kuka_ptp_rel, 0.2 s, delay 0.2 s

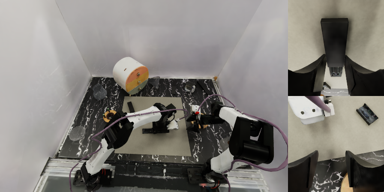R joints -16 93 51 -52 -60 -95, 271 -249 84, 20 84 -50, 97 -23 -1, 56. L joints -55 134 108 -60 3 35, 262 -48 18, 1 -8 -100, -100 -1 -1, 34. Camera -81 8 817, 62 2 -78, -1 -100 -3

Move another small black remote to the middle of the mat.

R: GRIP(56.1)
L: PTP_REL {A1 0.01, A2 -0.69, A3 1.35, A4 -1.99, A5 0.18, A6 0.10}
L: GRIP(55.6)
